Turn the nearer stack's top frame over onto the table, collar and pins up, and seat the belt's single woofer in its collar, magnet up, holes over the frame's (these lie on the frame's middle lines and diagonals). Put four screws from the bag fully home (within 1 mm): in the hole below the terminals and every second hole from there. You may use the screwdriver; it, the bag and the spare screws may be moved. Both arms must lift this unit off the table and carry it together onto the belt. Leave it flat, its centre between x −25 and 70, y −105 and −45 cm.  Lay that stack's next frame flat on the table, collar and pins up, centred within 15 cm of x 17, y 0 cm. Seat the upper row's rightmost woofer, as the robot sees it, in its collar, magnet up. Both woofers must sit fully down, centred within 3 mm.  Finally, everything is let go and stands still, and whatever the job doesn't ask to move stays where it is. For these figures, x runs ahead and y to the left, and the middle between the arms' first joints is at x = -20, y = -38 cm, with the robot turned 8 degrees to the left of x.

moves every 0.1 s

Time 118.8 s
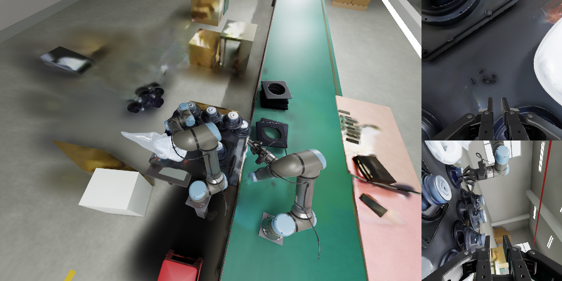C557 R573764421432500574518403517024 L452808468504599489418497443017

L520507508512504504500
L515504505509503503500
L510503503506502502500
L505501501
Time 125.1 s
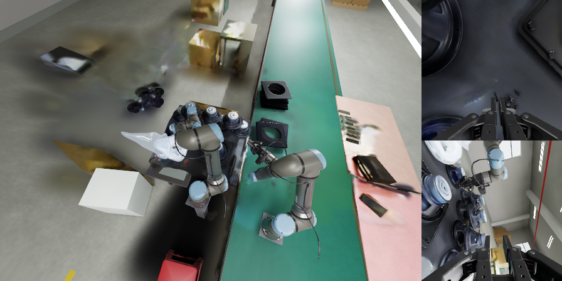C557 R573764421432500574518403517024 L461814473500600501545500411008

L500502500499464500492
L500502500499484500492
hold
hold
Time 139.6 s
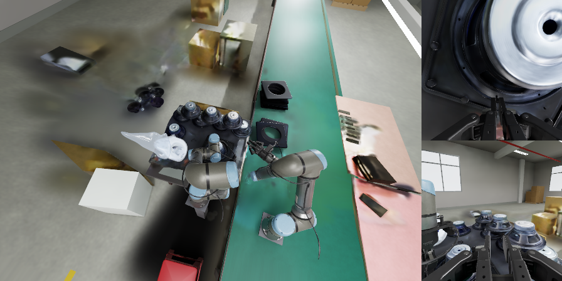C557 R573764421433500574574500567024 L505818408500600500600500498008

L500503500
L500503500
L500503500
L500503499
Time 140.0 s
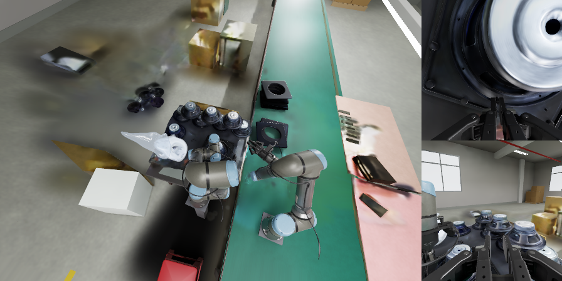C557 R573764421433500574574500567024 L505819408500600500600500498008

L500503499
L500502499
L500501500
hold
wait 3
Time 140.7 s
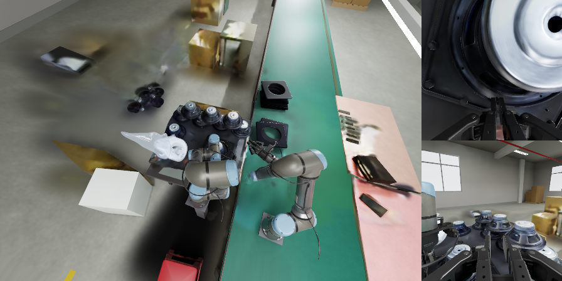C557 R573764421433500574574500567024 L505820408500600500600500498008

L500501500500500500514
hold
hold
L500500500500500500496
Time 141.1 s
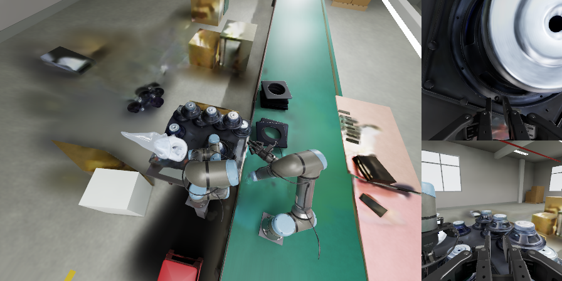C557 R573764421433500574574500567024 L505820408500600500600500498021

L500499500495502500490
L500499499490504500491
L500498500487506500500
L500498499487506501500
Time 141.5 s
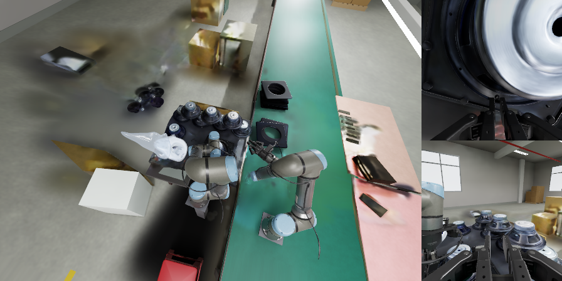C557 R573764421433500574574500567024 L505820408500599490600500495012

L500499500492504501500
L500500501496502500500
L500501500500500500488
L500500500500500500488
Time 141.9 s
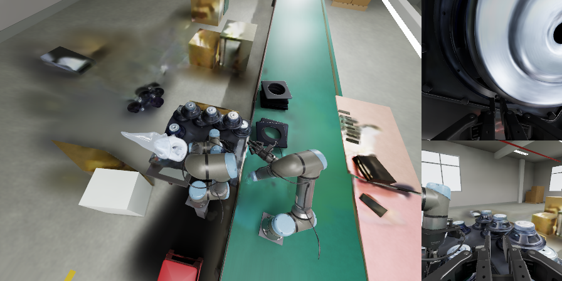C557 R573764421433500574574500567024 L505820408498598483600500491006

L501499500500500500488
L501499501
L501500501
hold
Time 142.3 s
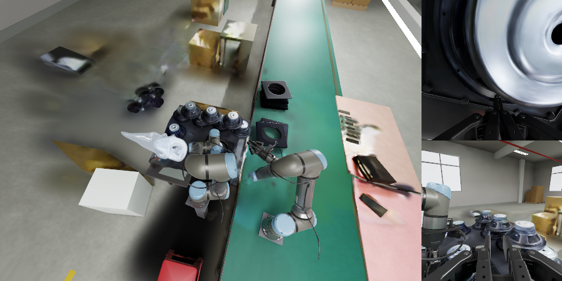C557 R573764421433500574574500567024 L505819408499598483600500491000

hold
hold
hold
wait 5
R500500500505500494500 L500500500500500500514
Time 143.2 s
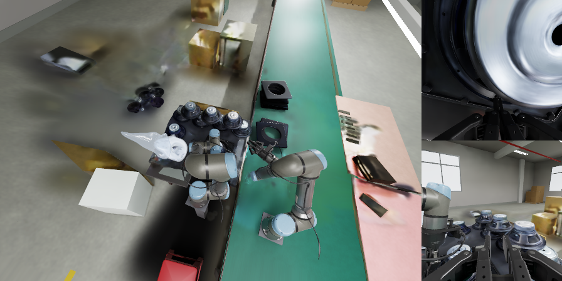C557 R573764421433500574574499567024 L505820408499598483600500491000

R500500500511500488500 L500500500500500500512
R500500500515500484500 L500501500500501500511
R500499500516500484500
R499499499515500484500 L500502500
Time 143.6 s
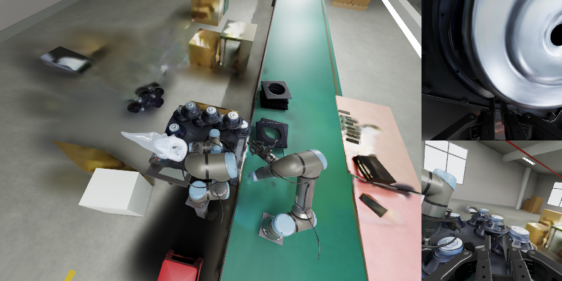C557 R573764421433500574572474565024 L505820408499598483600500490012

R499500499515500484500
R499500499515499484500
R499499500515499484500
R499499500515500483500 L500501499500501500493
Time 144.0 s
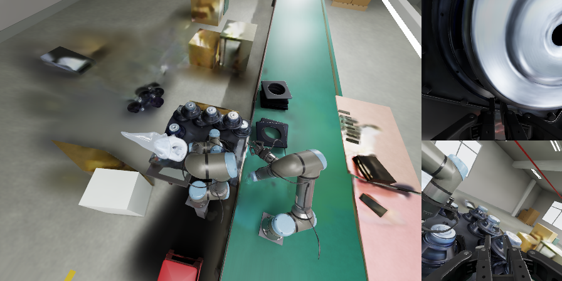C557 R573765421432500573564452559024 L505820408498598483600500490012

R500499500515500483500 L500500499500501500493
R499499499510500489500 L500500500500501500493
R499499500505500496500
hold
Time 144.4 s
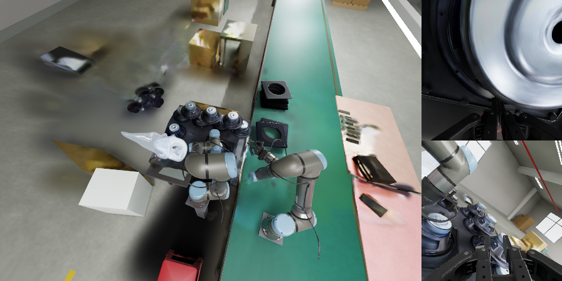C557 R573764421433500574557436552024 L505820408498598483599500489005

hold
hold
L499500500500508500495
L499500500500516500514
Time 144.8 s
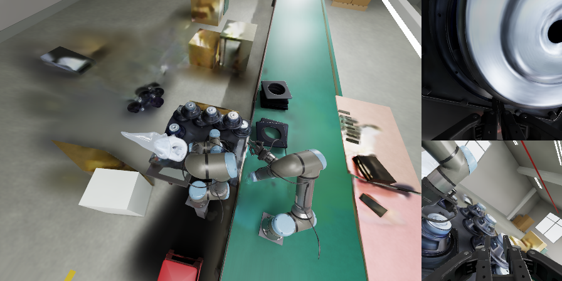C557 R573764421433500574557436551024 L505820408498598483599500484003

L498500500500522500500
L498500501500522500500
L498500501500522500492
L498501500500522500486
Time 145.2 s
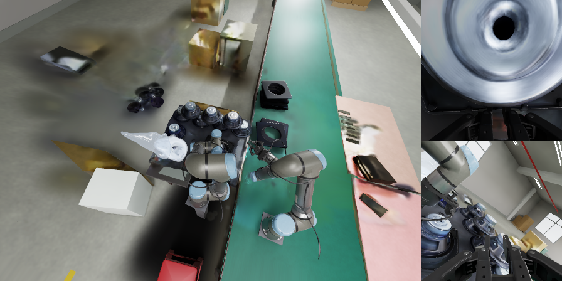C557 R573764421433500574557436551024 L504820408493599484591500458012

L498501500500522500486
L498501500500522501500
L499500500500514501500
L499500499500506500500
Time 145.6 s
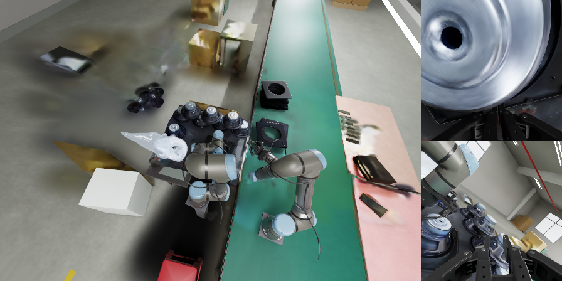C557 R573764421433500574557436551024 L504820409489598486579500438005

hold
hold
hold
R500500500503500496500 L500500499500500500514
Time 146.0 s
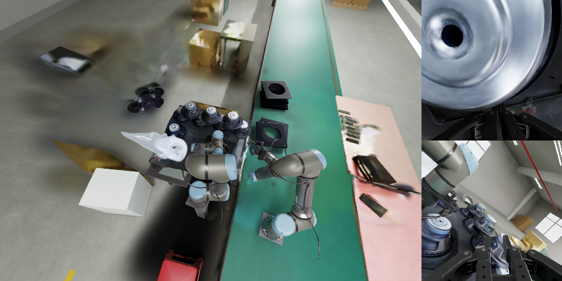C557 R573764421433500574557435551024 L504820408490599486579500438005

R500500500507500492500 L500500499500500500507
R500500500509500489500 L500500500500500500507
R500500499510500489500 L500500500500500500495
R500500499509500490500 L500494500
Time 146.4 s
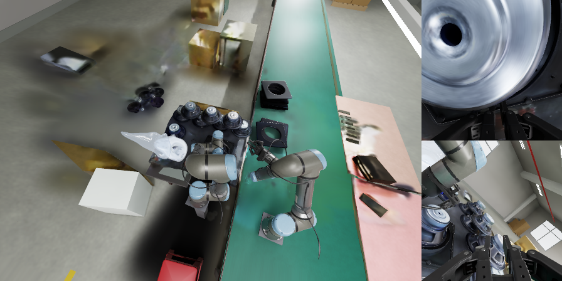C557 R573764421433500574548424544024 L504820408490599486579500438012

R500500499510500490500 L500488500
R500501500508500491500 L500483501503500498500
R500501500508500491500 L500483502506500496500
R500500500506500493500 L500485501507500495500
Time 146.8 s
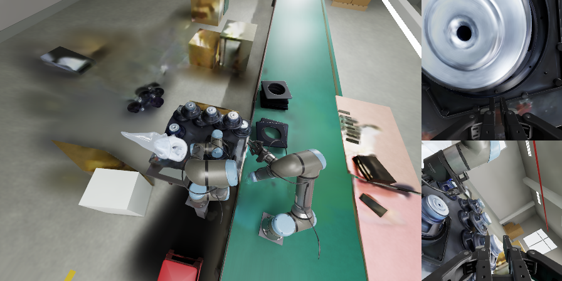C557 R573764421433500574539415535024 L504815408493599490579500438012

R500500500506500493500 L501485501507500494500
R500500500506500493500 L501484501507500494500
R500500500507500492500 L501484501508500494500
R500500499505500494500 L500485500505500497505
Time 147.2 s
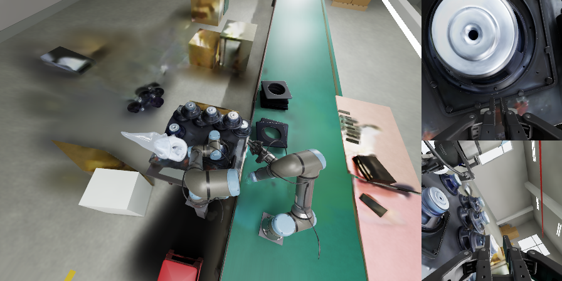C557 R573764421433500574531409528024 L504809409500600499579500438012

R501500499504500495500 L500485500502500499505
R501499499503500496500 L500485500500500500505
R501499500504500496500 L500485501
R500499500503500497500 L500487501
